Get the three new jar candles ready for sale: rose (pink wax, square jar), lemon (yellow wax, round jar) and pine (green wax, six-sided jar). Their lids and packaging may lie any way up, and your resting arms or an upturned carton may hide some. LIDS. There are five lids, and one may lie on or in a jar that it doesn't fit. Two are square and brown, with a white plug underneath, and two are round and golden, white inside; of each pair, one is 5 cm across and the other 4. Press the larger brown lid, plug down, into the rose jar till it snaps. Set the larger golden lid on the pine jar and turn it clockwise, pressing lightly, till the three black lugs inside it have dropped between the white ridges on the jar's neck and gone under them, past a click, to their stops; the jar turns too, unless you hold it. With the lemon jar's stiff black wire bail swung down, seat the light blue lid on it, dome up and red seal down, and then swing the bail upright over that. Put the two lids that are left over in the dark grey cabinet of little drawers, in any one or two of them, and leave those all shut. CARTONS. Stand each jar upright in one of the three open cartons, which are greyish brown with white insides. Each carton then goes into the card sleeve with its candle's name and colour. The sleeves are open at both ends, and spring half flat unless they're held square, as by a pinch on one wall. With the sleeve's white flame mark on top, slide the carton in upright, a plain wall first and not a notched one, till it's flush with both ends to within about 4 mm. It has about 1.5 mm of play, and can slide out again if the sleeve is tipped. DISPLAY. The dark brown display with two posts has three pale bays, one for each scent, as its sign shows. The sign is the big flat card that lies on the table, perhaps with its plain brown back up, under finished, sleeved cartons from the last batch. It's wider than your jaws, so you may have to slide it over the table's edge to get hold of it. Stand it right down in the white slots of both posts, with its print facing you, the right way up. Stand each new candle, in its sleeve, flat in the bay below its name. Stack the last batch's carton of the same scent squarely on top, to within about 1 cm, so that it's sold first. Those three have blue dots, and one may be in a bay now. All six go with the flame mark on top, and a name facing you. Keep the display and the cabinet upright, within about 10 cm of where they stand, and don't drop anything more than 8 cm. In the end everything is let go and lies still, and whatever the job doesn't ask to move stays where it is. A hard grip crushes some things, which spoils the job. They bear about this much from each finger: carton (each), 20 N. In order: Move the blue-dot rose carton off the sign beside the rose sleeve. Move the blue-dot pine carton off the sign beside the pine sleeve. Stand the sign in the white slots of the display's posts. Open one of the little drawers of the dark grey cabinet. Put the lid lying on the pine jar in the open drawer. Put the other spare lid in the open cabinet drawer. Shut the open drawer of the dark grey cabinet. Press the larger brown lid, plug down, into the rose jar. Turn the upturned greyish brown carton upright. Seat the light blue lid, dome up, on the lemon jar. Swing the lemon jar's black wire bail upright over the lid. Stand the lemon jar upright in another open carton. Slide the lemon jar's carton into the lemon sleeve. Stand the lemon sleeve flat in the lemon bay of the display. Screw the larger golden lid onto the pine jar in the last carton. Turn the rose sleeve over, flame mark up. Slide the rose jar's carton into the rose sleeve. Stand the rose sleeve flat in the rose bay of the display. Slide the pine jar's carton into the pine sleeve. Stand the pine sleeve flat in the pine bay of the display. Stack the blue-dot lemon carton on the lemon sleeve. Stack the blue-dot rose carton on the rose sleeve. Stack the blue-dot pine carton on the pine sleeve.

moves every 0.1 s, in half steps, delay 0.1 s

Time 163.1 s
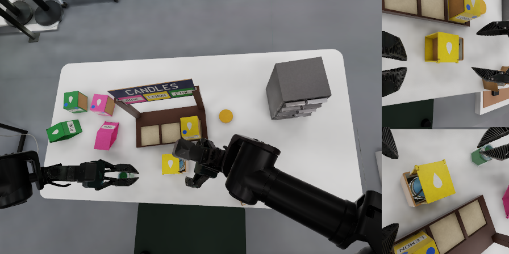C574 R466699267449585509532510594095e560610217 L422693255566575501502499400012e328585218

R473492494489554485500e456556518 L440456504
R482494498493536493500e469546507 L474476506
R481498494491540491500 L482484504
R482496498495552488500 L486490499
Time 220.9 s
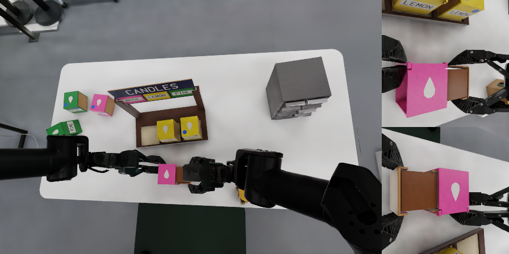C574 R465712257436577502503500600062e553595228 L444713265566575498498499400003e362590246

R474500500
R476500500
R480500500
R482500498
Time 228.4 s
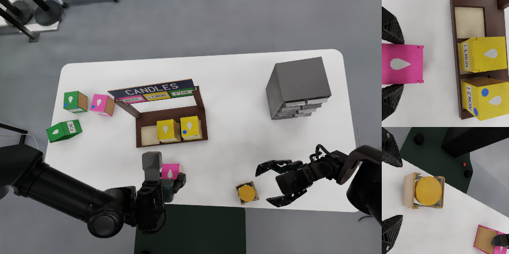C574 R526704246440577477464500593076e570595206 L452703258500593537600500499062e379601250

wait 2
L500484502
L500468500
L477454514504498502500
L454450526505496506500
L418458546507490511500
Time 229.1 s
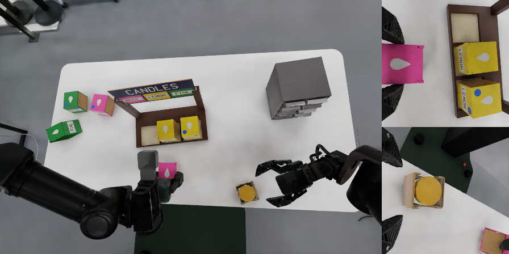C574 R526704246440577477464500593076e570595206 L449697259499593538600501500062e376597249

L397466556511486513500
L381472559511484515500e451440489
L381474557510484517500e457436486
L381468563512486517500
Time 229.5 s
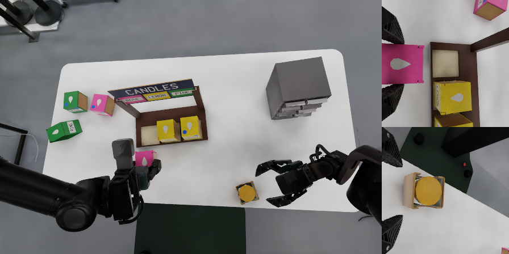C574 R526704246440577477464500593076e570595206 L429690269487589543599510510062e366588247

L381470561511484515500
L379472560511484515500
L381472559512484517500e466452477
L379470562512484517500e474452478
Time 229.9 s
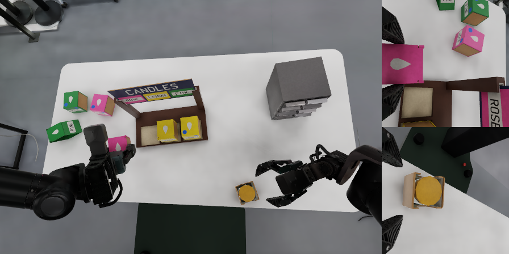C574 R526704246440577477464500593076e570595206 L406685281473584547596519521062e356579243

L379468564512484517500
L376470554511482515500
L378472544511482513500
L376474526509478509500
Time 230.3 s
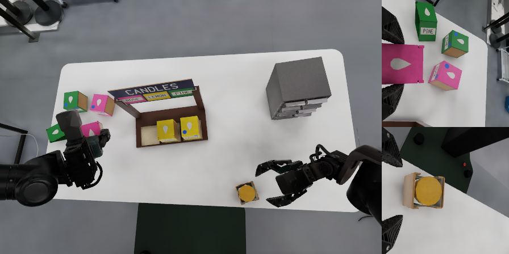C574 R526704246440577477464500593076e570595206 L383679292459577550591527533062e350572238

L373474514507476507500
L371474494507474505500e454476454
L370472482506472503500e451476446
L373474470504472502500
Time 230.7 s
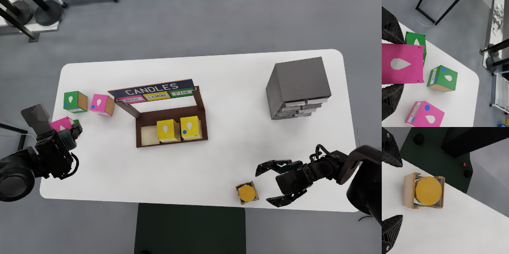C574 R526704246440577477464500593076e570595206 L359674294448572546583529548062e340569229

L374474466506470499500
L374476464506470499500
L374476464506470499500
L370474464506470499500
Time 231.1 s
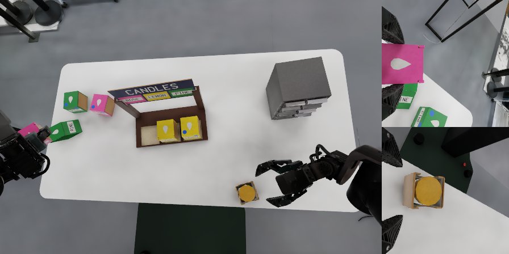C574 R526704246440577477464500593076e570595206 L334669287440571537571527565062e329568215

L370474464506470499500e467492427
L390480466506470495500e478490442
L409486468503472494500
L449504469503478486500
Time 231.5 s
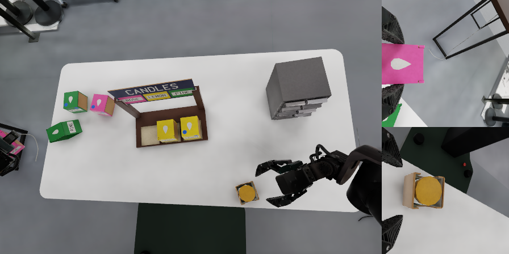C574 R526704246440577477464500593076e570595206 L312665280435571526557524578062e323567202

L479518470502480478500
L525538471499484470500
L554548477501488466500
L586560480498494462500
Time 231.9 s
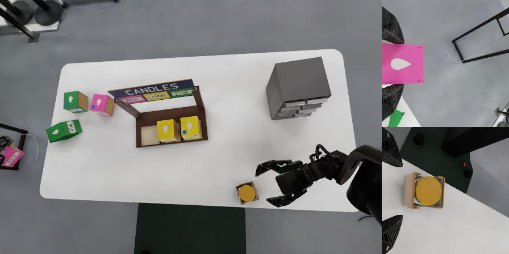C574 R526704246440577477464500593076e570595206 L311671274446582518550514586062e320571195

L603562480498496460500
L614554491499502464500
L616544499499506468500
L621530509500512474500
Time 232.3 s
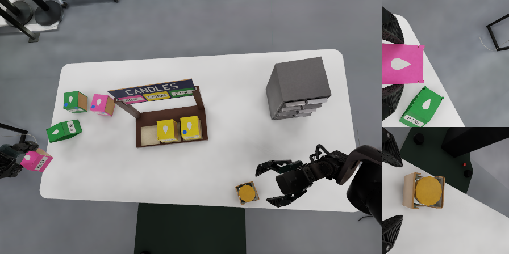C574 R526704246440577477464500593076e570595206 L332682271468593516551502586062e318580193

L622524513500518478500
L627514522501526486500
L625508522499528492500
L627502528499528492500
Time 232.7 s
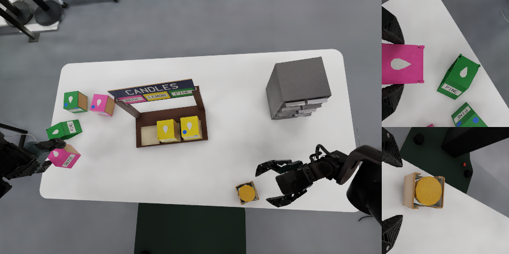C574 R526704246440577477464500593076e570595206 L357685275485597520561493579062e321579203

L627504528499528490500e537500573
L627504530501528490500e536516567
L627506528501526490500
L629504530503530492500
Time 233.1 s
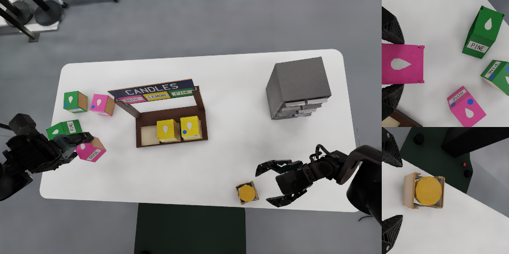C574 R526704246440577477464500593076e570595206 L382685281495597523574488566062e329576218

L626504532503532494500e555520567
L622510535504536502500e561530569
L620516537507540507500
L614524540512550519500
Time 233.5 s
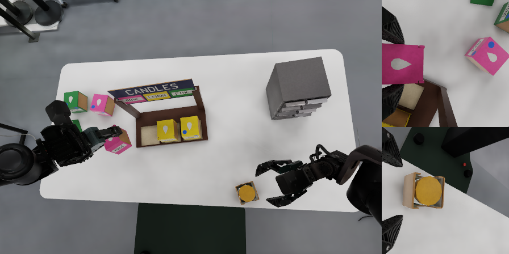C574 R526704246440577477464500593076e570595206 L404686287502597525586485549062e339578231

L605528544519558528500
L575532531514546525500e589516552
L546536518508530517500e561524530
L517530508503512508500
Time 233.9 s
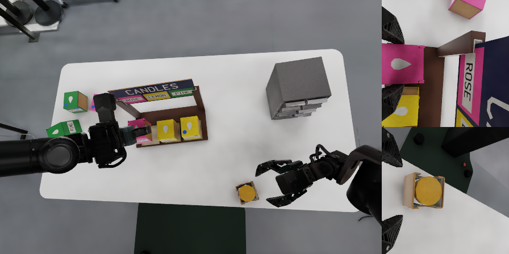C574 R526704246440577477464500593076e570595206 L425691295498593536599498512062e360580245

L506520501
L496514500
L498508500
hold
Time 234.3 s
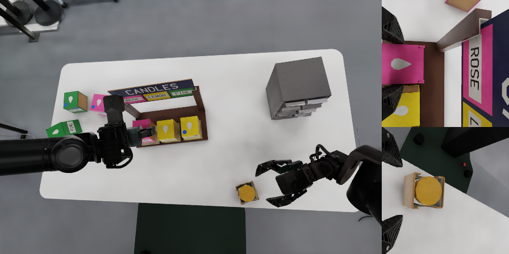C574 R526704246440577477464500593076e570595206 L427694296497593537600500508062e364582246

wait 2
L498512500
L498520498
L498522496
L498520496
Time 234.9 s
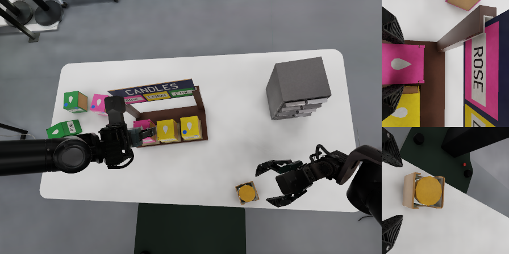C574 R526704246440577477464500593076e570595206 L426696296497593537600500508062e364583247

L498514500
L498514500
L498514500
L500516498
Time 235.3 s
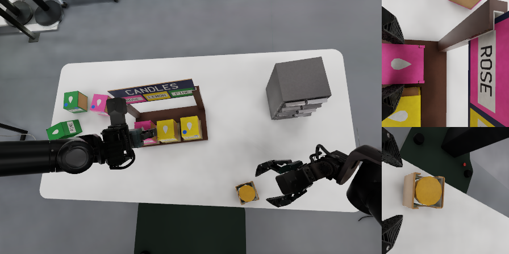C574 R526704246440577477464500593076e570595206 L426699296497593537600500508062e365585247

L500510498500498500514
L500504500500500500506
hold
hold
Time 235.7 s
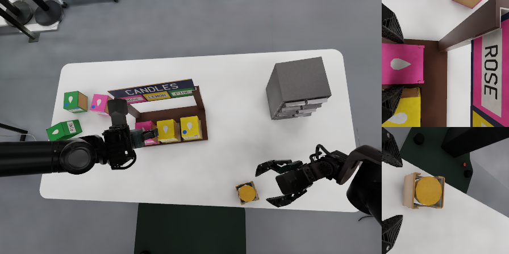C574 R526704246440577477464500593076e570595206 L426701296497593537600500509069e365586247

hold
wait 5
L499484494
L501470488
L494444478502498500494
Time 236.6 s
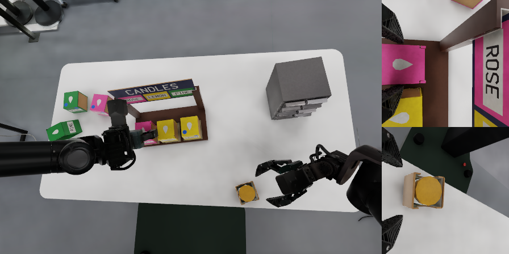C574 R526704246440577477464500593076e570595206 L426699295497593537600500508068e364585247

L488428475504496500494
L440446482512492503489
L397474492519488508489
L366502484519484510489
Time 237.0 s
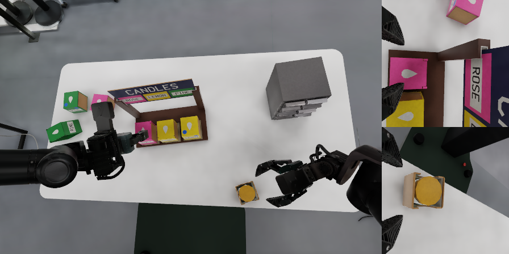C574 R526704246440577477464500593076e570595206 L418689292494590543599501512060e356580242

L366508484521484508492
L364520483521482508495
L364526483519482508500
L364536481519484508500
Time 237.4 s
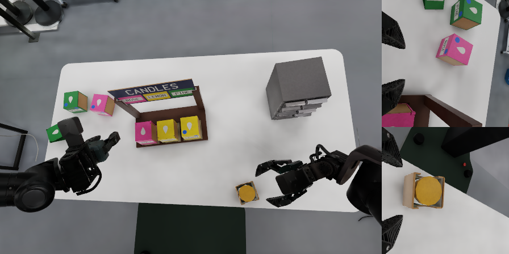C574 R526704246440577477464500593076e570595206 L392690291484581557597504523051e342582233

L364538481521484508500e443546445
L361544479521484508500e448550443
L359544479521482508500
L361544479521484506500
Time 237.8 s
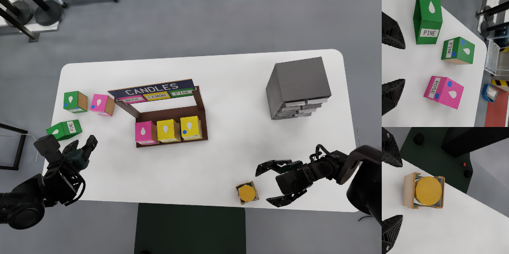C574 R526704246440577477464500593076e570595206 L367695290474569568594503533051e332590223

L363542479521486506500
L374538480519486506500
L388534482517488506500
L422524487513492505500
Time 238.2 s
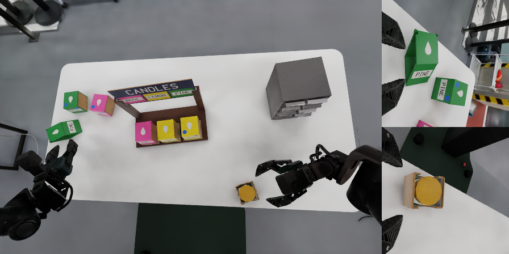C574 R526704246440577477464500593076e570595206 L342702288466556575591501541051e327598216

L447516491508496503500
L476508496
L488502497
hold
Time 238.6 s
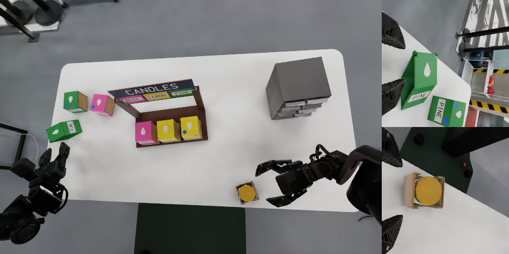C574 R526704246440577477464500593076e570595206 L333705286463552577590500543051e327603214

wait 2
R487518495500508500500 L492512519
R477536490500514500500 L485528534
R476538478498510500500 L485528538
R478532480 L489524531
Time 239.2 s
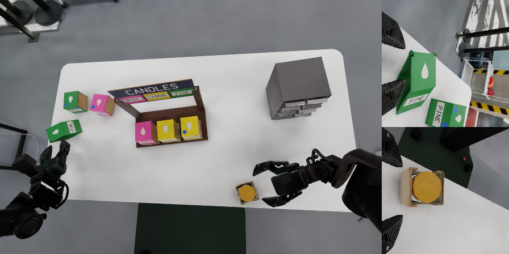C574 R523708246439577481469499595076e570596206 L330708291463552577590500544051e329605215

R479528488 L488520527
R479526488 L488518527
R487516491500500500494 L500510516500500500494
R496506496500500500494 L511502509500500500494
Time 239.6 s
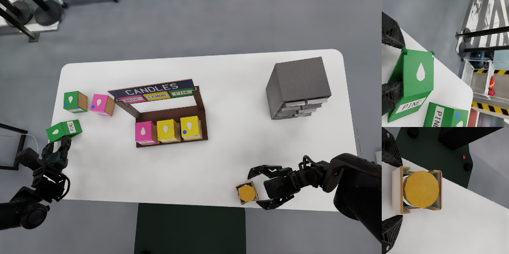C574 R519713244439577481470500595075e569598208 L328712296463552577590500544050e331607217

R498502498500500500488 L516500504500500500488
R500502498498500500488 L516498504500500500488
R500502498498500500488 L518498504500500500488
R500500500500500500488 L518498504500500500488
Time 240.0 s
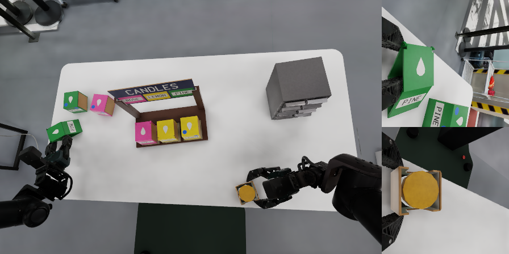C574 R519713243439577481470500596064e569598208 L330712297462552577590500544038e332608219

R500500500500500500488 L518498504500500500488
R500500500500500500494 L516498504500500500488
R500500500500500500494 L517498506500500498488
R500500500500500500494 L519498506500500498488
